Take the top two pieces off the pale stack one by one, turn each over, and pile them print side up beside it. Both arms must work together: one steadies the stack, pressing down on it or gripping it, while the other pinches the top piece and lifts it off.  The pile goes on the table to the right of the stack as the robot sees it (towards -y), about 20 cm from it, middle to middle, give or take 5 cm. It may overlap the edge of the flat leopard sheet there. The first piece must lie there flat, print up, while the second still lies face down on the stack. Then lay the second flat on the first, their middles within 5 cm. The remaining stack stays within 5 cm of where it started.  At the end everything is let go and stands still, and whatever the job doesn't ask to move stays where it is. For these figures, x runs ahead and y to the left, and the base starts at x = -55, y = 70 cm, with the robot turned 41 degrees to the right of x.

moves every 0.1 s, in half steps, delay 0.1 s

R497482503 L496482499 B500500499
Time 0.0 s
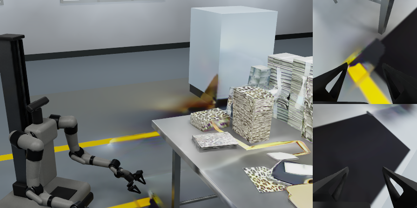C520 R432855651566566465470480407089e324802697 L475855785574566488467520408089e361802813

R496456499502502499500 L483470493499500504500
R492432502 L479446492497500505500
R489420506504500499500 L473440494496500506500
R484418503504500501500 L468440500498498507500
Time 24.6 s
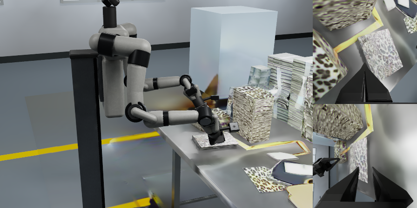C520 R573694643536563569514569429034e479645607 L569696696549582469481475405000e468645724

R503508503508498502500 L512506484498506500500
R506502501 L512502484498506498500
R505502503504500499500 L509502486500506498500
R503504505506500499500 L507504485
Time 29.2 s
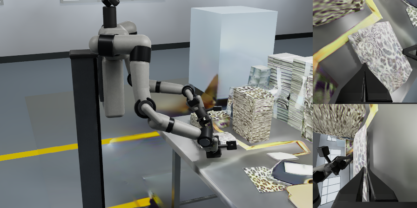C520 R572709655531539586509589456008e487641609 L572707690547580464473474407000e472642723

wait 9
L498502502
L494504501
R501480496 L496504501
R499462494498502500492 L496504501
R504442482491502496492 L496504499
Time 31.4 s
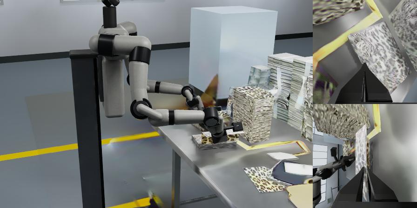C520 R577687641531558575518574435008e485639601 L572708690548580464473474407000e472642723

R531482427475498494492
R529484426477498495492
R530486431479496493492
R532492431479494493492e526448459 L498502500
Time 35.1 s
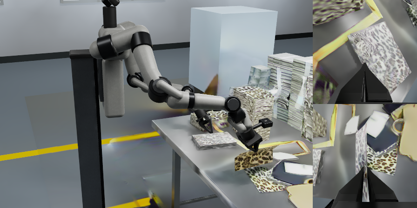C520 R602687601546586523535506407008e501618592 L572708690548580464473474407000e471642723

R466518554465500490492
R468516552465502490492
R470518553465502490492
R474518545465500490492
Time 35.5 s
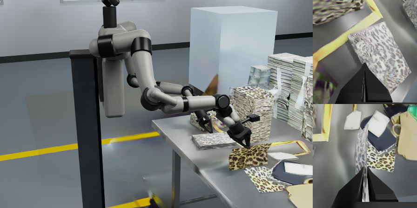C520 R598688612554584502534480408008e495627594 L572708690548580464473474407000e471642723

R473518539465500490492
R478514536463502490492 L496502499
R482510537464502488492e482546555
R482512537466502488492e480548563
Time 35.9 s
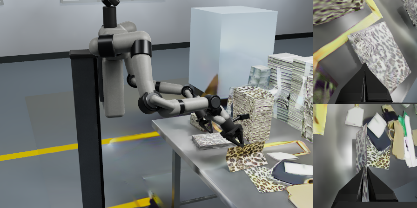C520 R594690619561577480532453417008e493633601 L572708690548580464473474407000e471642723

R477520540467502491492
R479524538467500491492
R481524529471502492492
R485520519479502493492
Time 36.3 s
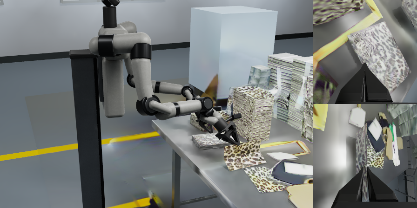C520 R592694626567565464527434430008e490640612 L572708690548580464473474407000e471642723

R487520520484502497492
R491516514487502495492
R493514513489502495492
R492514510491500496492
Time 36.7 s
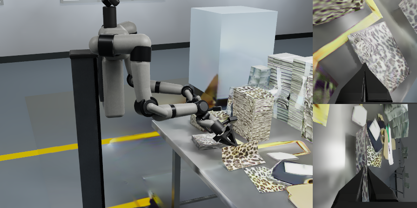C520 R590697630569560459525427437008e488644620 L572708690548580464473474407000e471642723

R492510508490500498492
R492510507488502497492
R494510507489502495492e487512540
R493508503495502497492
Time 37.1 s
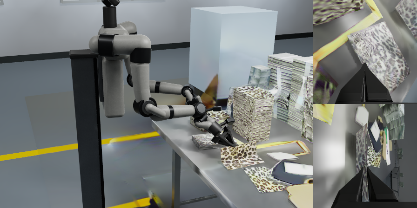C520 R589698632571554455523421443008e486645625 L572708690548580464473474407000e471642723

R494508499
R497506497
R499504496
R499502496
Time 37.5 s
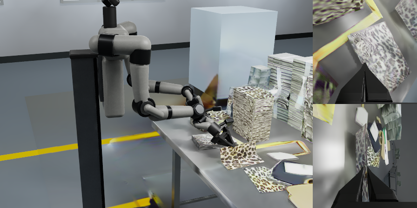C520 R589699633571553454523421443008e485646628 L572708690548580464473474407000e471642723

R497504495
R499502496
hold
hold
R498500500500500502526
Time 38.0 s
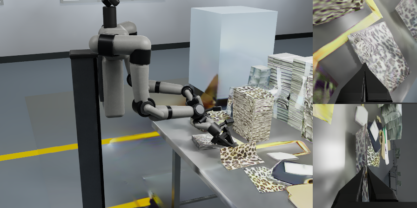C520 R589699632571554454523421443008e485646628 L572708690548580464473474407000e471642723

R498500500500500502526 L498502500
R498500500500500500521
hold
hold
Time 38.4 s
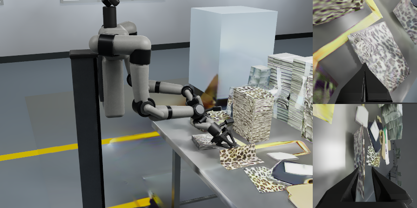C520 R589699632571554454523421443033e485646628 L572708690548580464473474407000e471642723

hold
hold
R495496513509500504500
R490496526517500508500
R487492540528500510500
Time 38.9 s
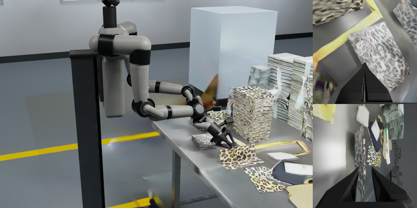C520 R588699634569558457524425438033e484647628 L572708690548580464473474407000e471642723

R482494545534500514500e475512519
R481494541537500516500e475512521
R480496536537502516500
R490490518538504514500
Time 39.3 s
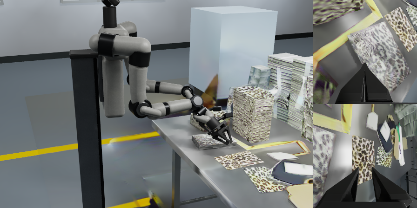C520 R585697643563573474531445422033e481648630 L572708690548580464473474407000e471642723

R491492512538506514500
R493492503536506514500
R494494501536504512500
R495494497536504512500
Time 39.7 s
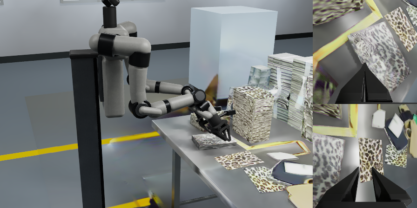C520 R584696645555583493532471410033e481648629 L572708690548580464473474407000e471642723

R493494492536506512500
R493496494536506512500
R493494496538504513500
R490498500538504513500
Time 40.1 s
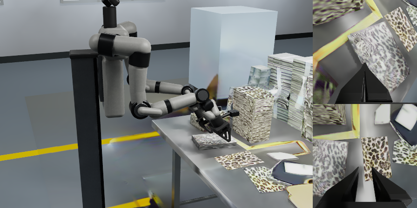C520 R582695644547587513530498405033e481648627 L572708690548580464473474407000e471642723

R492496498537504510500
R491496502537504510500
R489498506539504511500 L498502500
R486500507539504511500 L498502500
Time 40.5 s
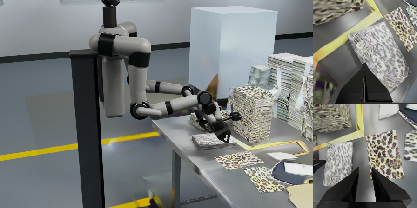C520 R581695643542584534526525407033e481648626 L572708690548580464473474407000e471642723

R484502509539504511500
R481508512538502513500
R481508512538502513500
R483506513537502510500
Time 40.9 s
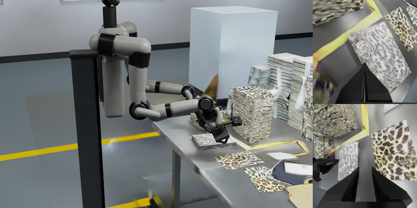C520 R578696645537575555521550416033e481648625 L572708690548580464473474407000e471642723

R486502509531504507500
R488502510525502506500
R489504512525502506500
R489504512525502506500 L498502500
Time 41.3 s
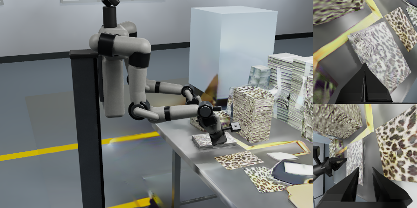C520 R575697646535565567517566427033e481649624 L572708690548580464473474407000e471642723

R488502508525502506500
R494498507516500503500
R500500502506500501500 L498502500
R503496503 L498502500
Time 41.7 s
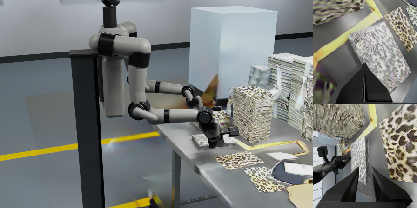C520 R573698648533559574514574434033e481648624 L572708690548580464473474407000e471642723

R502496502
R502494500
R504494501
R504494501
R502496500 L498502500
L498502500
R493516513516500503500
R486534526529498506500
R479548532535498510500
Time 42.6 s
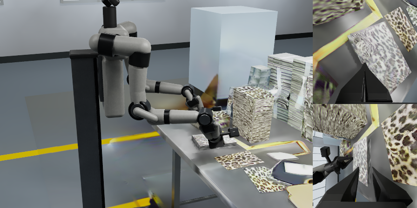C520 R572701651532550580513581443033e481648624 L572708690548580464473474407000e471642723

R481540531531498507500
R492520517520498502500
R506506518506498499500
R513500523
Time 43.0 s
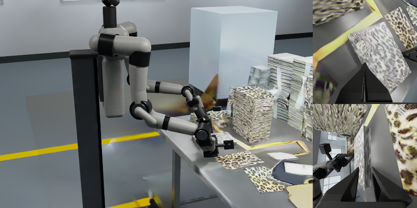C520 R569708654530539587510590457033e483648624 L572708690548580464473474407000e471642723

R512500519
R506504518 L498502500
R504508517
R502506517
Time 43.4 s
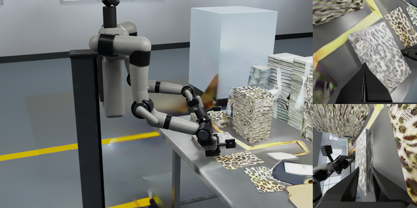C520 R571707657531537587510590458033e484647625 L572708690548580464473474407000e471642723

R503504513
R502506511 L498502500
R502506509496500501467
R501504506496500501467
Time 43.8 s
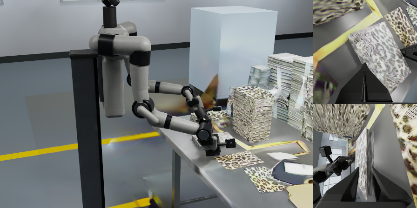C520 R571707658531537587510590458019e485647626 L572708690548580464473474407000e471642723

R499504504498498502481
R498504502498498502492
R500502502498498502492
R499500504498498500492
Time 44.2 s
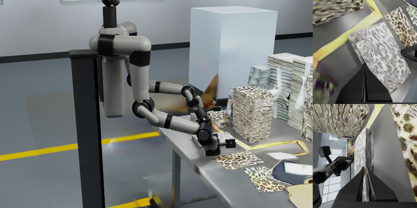C520 R571708659531538587510590457008e485647626 L572708690548580464473474407000e471642723

R500500498
R502500492
R504498493
R503498488
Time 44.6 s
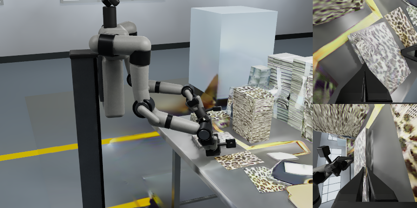C520 R572708658530539587510590457008e486646626 L572708690548580464473474407000e471642723

R503498484
R503498486
R504496493
R501496496
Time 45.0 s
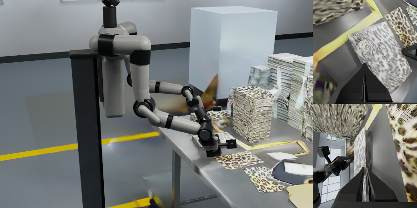C520 R572708657530539587510589456008e486646625 L572708690548580464473474407000e471642723

R501496496
R501496496 L498502500
R501498496
hold
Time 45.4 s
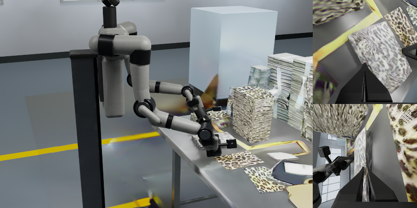C520 R572708657530539587510589456008e486646625 L572708690548580464473474407000e471642723

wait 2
R500500500500500500516
R500500500500500500517
R500498500500500500514
hold
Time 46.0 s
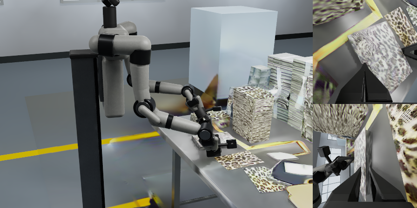C520 R572708657530539587510589457023e486646625 L572708690548580464473474407000e471642723

hold
hold
hold
R497502505
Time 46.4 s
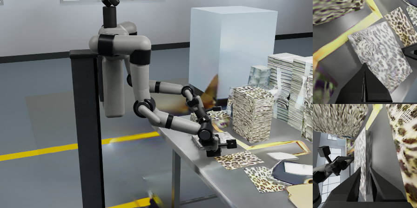C520 R572708657530539587511590457023e486646625 L572708690548580464473474407000e471642723

R495504511
R495504511
R498502510
R495504511
R494506509500502502477
R495508505498502502477
R496506501498500502489
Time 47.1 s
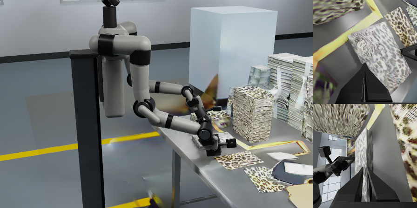C520 R572708659530538587511590457008e486646626 L572708690548580464473474407000e471642723

R496504501498500502492
R496504501500500502492
R498504502500500502492
R496506499
R498504500
hold
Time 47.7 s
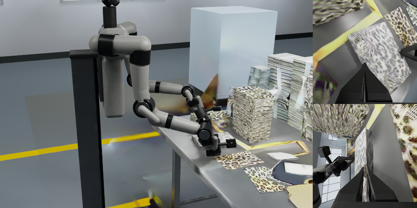C520 R572708659530538587510590457008e486646626 L572708690548580464473474407000e471642723

hold
hold
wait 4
R498480498497500497492
R499460494
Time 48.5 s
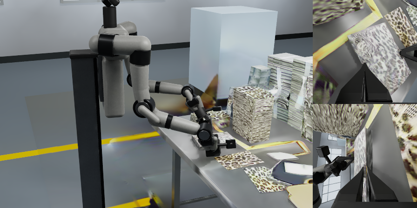C520 R571708658530540587510589456008e485647626 L572708690548580464473474407000e471642723

R503440484491500496492
R503436476486500497492
R513430458477500493492
R521428443469498493492
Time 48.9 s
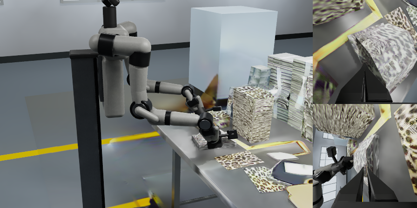C520 R573695655531546583514584448008e483647624 L572708690548580464473474407000e471642723

R525444432469496493492
R530456431471496492492
R528462439477496493492
R528472439479496493492
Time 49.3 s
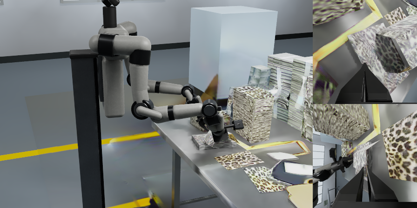C520 R577687642532561573518572433008e486645617 L572708690548580464473474407000e471642723

R531476435479494493492
R531480435479494493492
R533482434479494491492
R535486436482494490492
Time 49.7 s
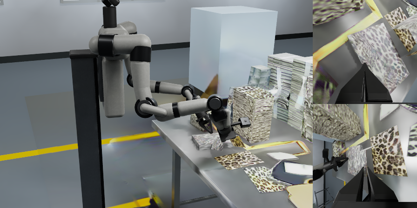C520 R583685629532570563523559423008e490640609 L572708690548580464473474407000e471642723

R534488438483494492492e521462451
R535490436483494492492e523460454
R539492433481496492492
R539492433481496492492
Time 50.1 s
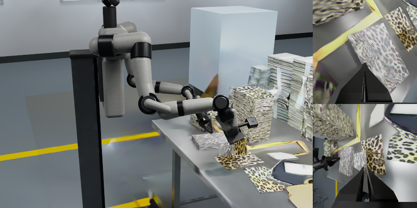C520 R589685616533576555527548417008e494634602 L572708690548580464473474407000e471642723

R540496439481494492492
R542496442484494490492
R539496445485496493492
R524494466491498494492
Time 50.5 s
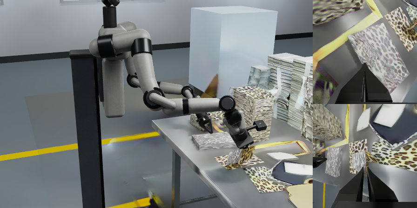C520 R596687603536582545531535412008e499628599 L572708690548580464473474407000e471642723

R522490476495496495492
R522494476493496494492
R523494472493498496493
R519492480495498495492
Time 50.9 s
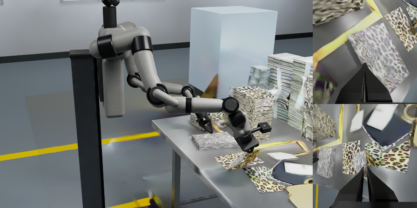C520 R599687598537583541533530410008e502624598 L572708690548580464473474407000e471642723

R516494485497496495492
R513494488497496497492 L498502500
R511494488
R514490491498498498493
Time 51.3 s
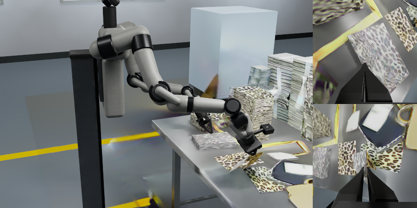C520 R601688594537584539534527410008e504622599 L572708690548580464473474407000e471642723

R514492491499498496493
R511494496499498496492
R506494499
R505492503
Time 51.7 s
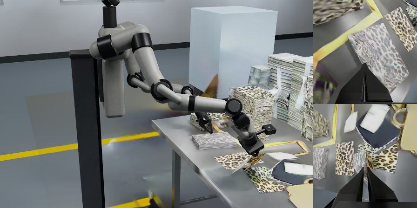C520 R602688592538584538534525409008e505620599 L572708690548580464473474407000e471642723

R505492503
R505492503
R504494501
R502496500
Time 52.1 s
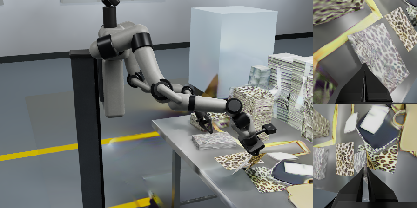C520 R603687592539584538535524409008e506620599 L572708690548580464472474407000e471642723

hold
hold
R505496507499492494493
R507496514501486488493
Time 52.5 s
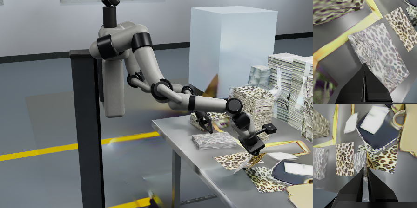C520 R604686593540583538537524410008e505620598 L572708690548580464472474407000e471642723

R507496524502478482493
R501504525502474480492
R500504527503472478492
R504500529503472478492
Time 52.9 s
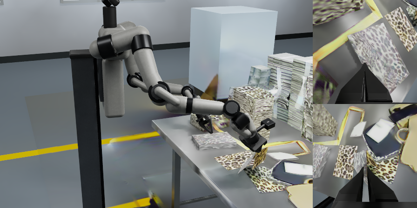C520 R607685597545577546555516418008e503623598 L572708690548580464472474407000e471642723

R505498526502476480492
R503500521502480484492
R498506516503482488492
R494510511503490495492
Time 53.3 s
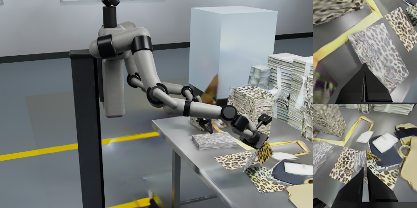C520 R609683602548569554569508428008e501624597 L572708690548580464472474407000e471642723

R497506512501492494492
R502498517500488490492
R502500517501486488492
R500504518502486490492
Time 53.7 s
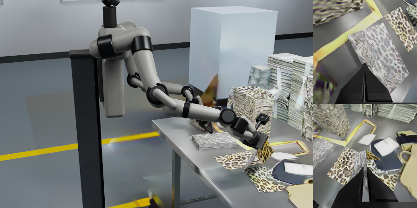C520 R609683603548566557574503433008e501624597 L572708690548580464472474407000e471642723

R499504514503490497492
R502498511
R503496507
R499498506
